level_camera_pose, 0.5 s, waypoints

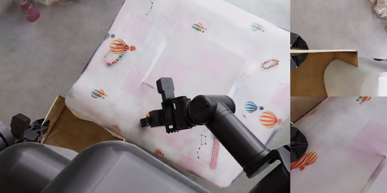R -4 968 65, -52 85 -8, 84 52 13, 0. L -395 1041 69, 26 82 51, 89 0 -46, 3. Camera 981, 0 99 17, 100 0 0
R499742266448585492584552513000 L401760267526582551589500454003

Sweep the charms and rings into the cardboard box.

R488742264448585492584553512000 L401760267526582551589500454000
